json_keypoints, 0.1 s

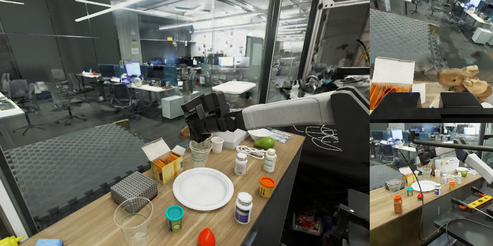R 705 -73 159, 90 -18 -40, -10 -97 22, 3. Camera 300 416 472, 63 -69 -36, -75 -66 -2
{"arm": {"points": [597.5, -51.0, 207.4, 706.2, -62.2, 156.5, 703.9, -84.1, 161.5]}}

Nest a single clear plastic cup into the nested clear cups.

{"arm": {"points": [604.1, -48.9, 196.5, 714.7, -60.1, 150.1, 712.6, -80.6, 155.0]}}
